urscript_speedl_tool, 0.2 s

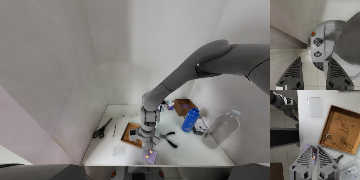R 61 612 253, 0 100 0, 2 0 100, 18. L -201 922 61, 0 98 18, 100 0 0, 119. Base. Camera 631, 0 50 87, 100 0 0

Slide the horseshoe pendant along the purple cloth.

speedl(in_tool([-0.001, -0.012, 0.000, 0.02, 0.00, 0.00]), a=5) # right
rq_move(229) # right
speedl(in_tool([0.000, 0.000, 0.000, 0.00, 0.00, 0.00]), a=5) # left
rq_move(2) # left
set_base([0.000, 0.000, 0.00])
